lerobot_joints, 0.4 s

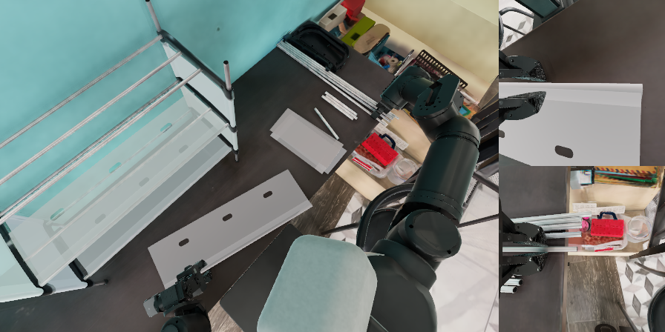R joints 98 -102 -48 -45 104 -30 -34, 220 -797 14, 6 -14 -99, 2 99 -14, 9. L joints -11 55 -47 -132 151 -40 68, 293 146 14, 5 -29 -96, 95 -28 13, 17. Camera 206 16 996, 24 -25 -94, -72 -69 0
{"right_j1.pos": 98.3, "right_j2.pos": -101.6, "right_j3.pos": -48.5, "right_j4.pos": -45.0, "right_j5.pos": 104.5, "right_j6.pos": -30.2, "right_j7.pos": -33.5, "right_grip.pos": 10, "left_j1.pos": -11.1, "left_j2.pos": 55.2, "left_j3.pos": -46.7, "left_j4.pos": -131.7, "left_j5.pos": 150.6, "left_j6.pos": -40.0, "left_j7.pos": 67.8, "left_grip.pos": 18}

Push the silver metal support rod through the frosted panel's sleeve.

{"right_j1.pos": 89.0, "right_j2.pos": -95.6, "right_j3.pos": -50.0, "right_j4.pos": -53.7, "right_j5.pos": 112.1, "right_j6.pos": -37.4, "right_j7.pos": -32.2, "right_grip.pos": 0, "left_j1.pos": -11.0, "left_j2.pos": 55.1, "left_j3.pos": -46.8, "left_j4.pos": -131.7, "left_j5.pos": 150.6, "left_j6.pos": -40.8, "left_j7.pos": 68.2, "left_grip.pos": 0}
